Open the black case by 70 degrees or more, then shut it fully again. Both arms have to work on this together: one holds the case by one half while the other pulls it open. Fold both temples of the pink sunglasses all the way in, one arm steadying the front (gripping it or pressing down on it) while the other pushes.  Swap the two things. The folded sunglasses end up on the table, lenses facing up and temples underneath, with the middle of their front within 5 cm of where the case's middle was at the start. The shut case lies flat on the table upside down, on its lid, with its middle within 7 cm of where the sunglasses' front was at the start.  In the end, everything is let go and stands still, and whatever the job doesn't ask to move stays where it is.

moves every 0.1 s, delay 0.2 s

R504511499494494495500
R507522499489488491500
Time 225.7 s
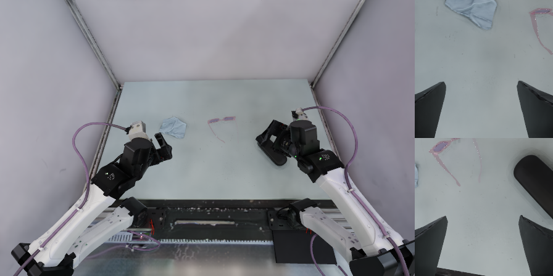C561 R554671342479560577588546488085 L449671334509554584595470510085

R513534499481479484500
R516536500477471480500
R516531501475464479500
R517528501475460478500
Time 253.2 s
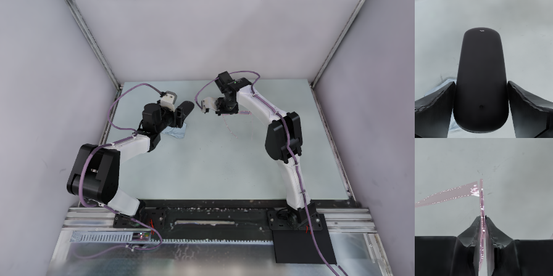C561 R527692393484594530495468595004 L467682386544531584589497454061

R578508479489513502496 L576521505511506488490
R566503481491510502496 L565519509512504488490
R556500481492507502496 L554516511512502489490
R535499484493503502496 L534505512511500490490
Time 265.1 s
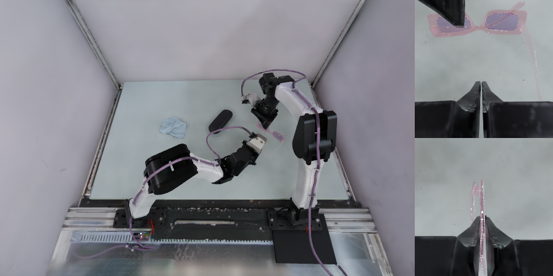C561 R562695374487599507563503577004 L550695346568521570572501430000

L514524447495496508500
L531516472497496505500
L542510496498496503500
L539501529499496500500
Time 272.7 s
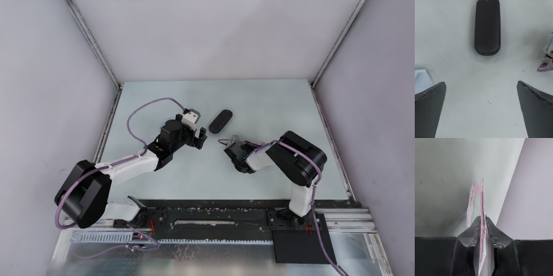C561 R564710356554539575522408532004 L486683362554539575581501442084

L501495502
L501495502
L501495502
L501496502
L501496502
L501496502
L501497501
R499499501 L500498501
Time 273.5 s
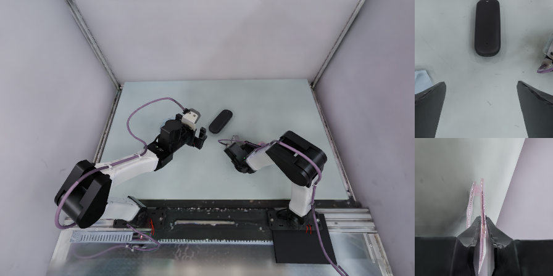C561 R564710355554539575521408533004 L486682362554538575581501442084

R499499501 L500498501
R499499501501500501517 L500498501
R498499501501500501517 L500498501
R498499501501500501516 L500498501
L500498501
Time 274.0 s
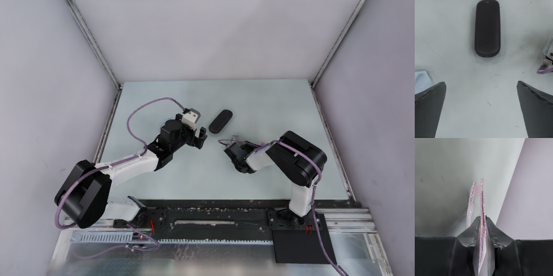C561 R564710355554539575521408533012 L486682362554538575581501442084

hold
hold
hold
R496500493
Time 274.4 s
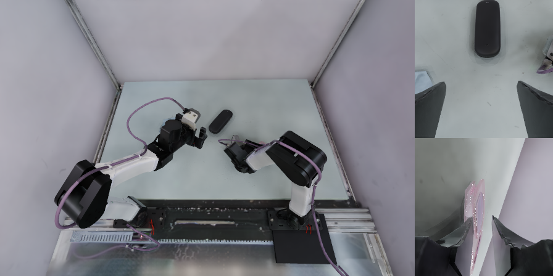C561 R564710355554539575522408532020 L486682363554537575581501442084

R493501486499500499500
R491500479498500499500
R491498475496500499500
R495483471490501502500
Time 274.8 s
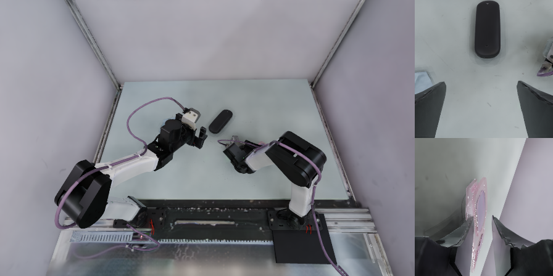C561 R562711354553540575523408532020 L486682363554537575581501442084

R499468469483502505500
R498454472478502510500
R497449474474501513500
R497465480477500509500
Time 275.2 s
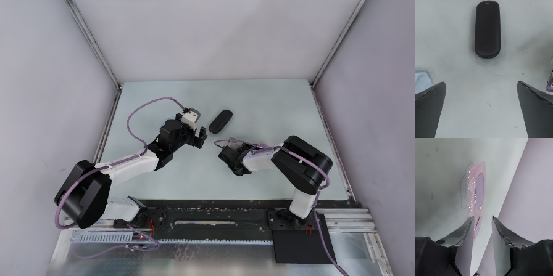C561 R558704349551546573527411537020 L486682363554537575581501442084

R498483484481499505500
R503502486484499500500
R505511488487499498500
R505511491490500498500
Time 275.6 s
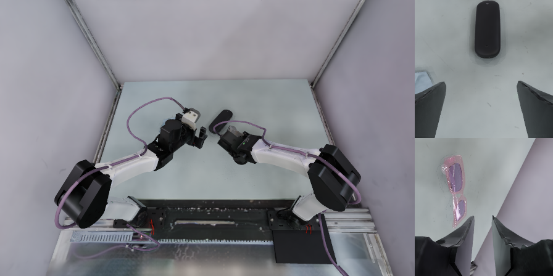C561 R554688347543559569539419545020 L486682363554537575581501442084

R503509494493500499500
R502508495494500499500
R501508496495500500500
R501507497496500500500
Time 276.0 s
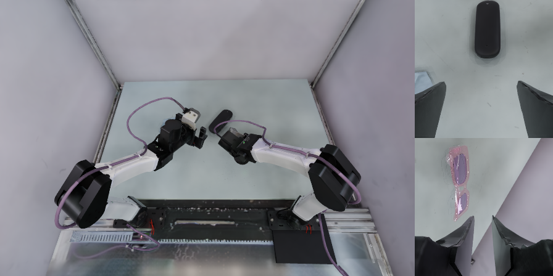C561 R555689345544563564538422550020 L486682363554537575581501442084

R501506498497500500500
R500504499
R500503499
hold
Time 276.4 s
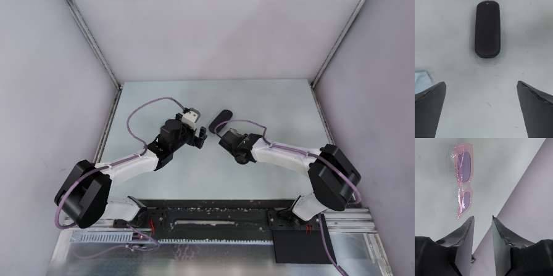C561 R555690344543565562538424553020 L486682363554537575581501442084

hold
hold
hold
hold
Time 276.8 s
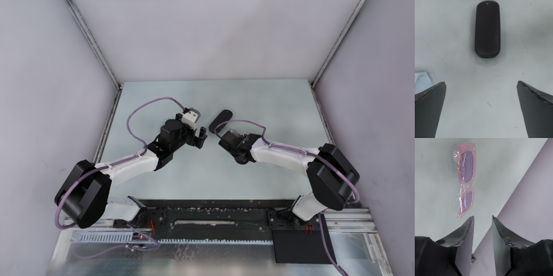C561 R555691344544566562538425554020 L486682363554537575581501442084

hold
hold
hold
hold
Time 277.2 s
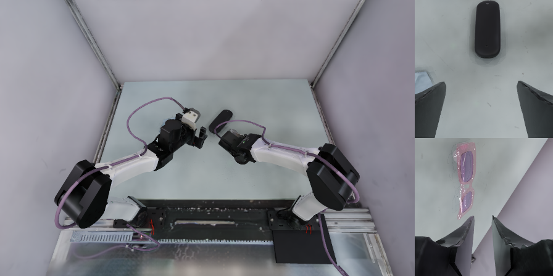C561 R555691344544566562538425554020 L486682363554537575581501442084

hold
hold
hold
hold
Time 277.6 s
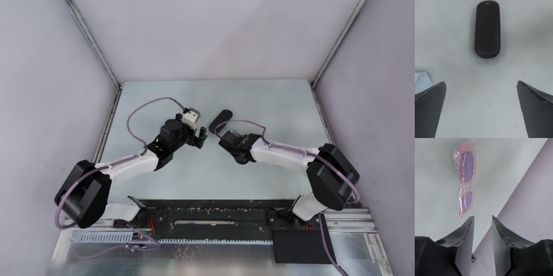C561 R555691344544566562538425554020 L486682363554537575581501442084

hold
hold
hold
hold
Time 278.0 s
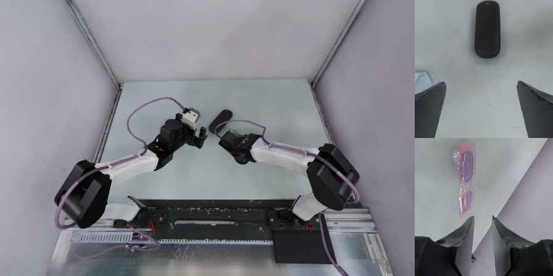C561 R555691344544566562538425554020 L486682363554537575581501442084

done
